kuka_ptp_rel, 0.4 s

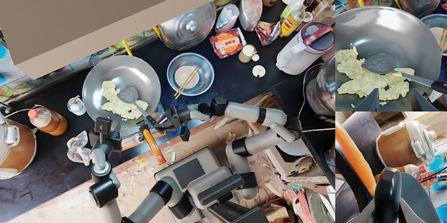R joints 4 134 74 -132 96 -26 -26, 316 102 315, 9 97 -21, 53 13 84, 17. L joints -13 120 68 -90 106 79 -51, 366 234 438, 67 -56 -50, -64 -77 0, 27. Camera 127 155 1231, 24 -12 -96, -45 -89 0

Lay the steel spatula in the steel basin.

R: PTP_REL {A1 0.59, A2 -0.42, A3 0.29, A4 2.92, A5 -6.42, A6 -3.11, A7 3.15}
R: GRIP(0.0)
L: GRIP(28.3)
